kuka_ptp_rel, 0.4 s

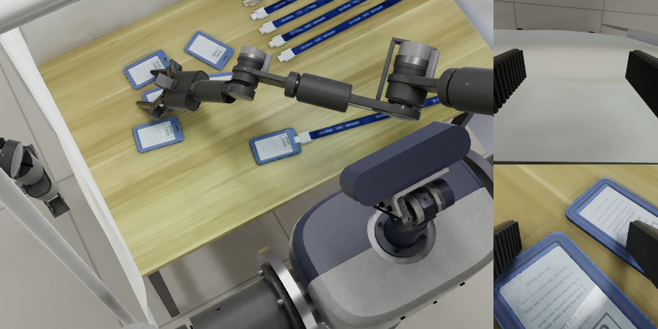R joints -46 106 42 -44 10 37 7, 669 146 14, 64 43 -64, 64 -76 13, 75. L joints 18 44 120 102 -73 -127 48, 455 422 226, 25 -2 -97, 97 6 25, 74. Camera -137 310 1518, 32 -17 -93, -48 -88 0

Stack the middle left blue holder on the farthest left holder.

R: PTP_REL {A1 0.32, A2 -2.75, A3 -1.67, A4 -4.08, A5 2.31, A6 2.34, A7 0.31}
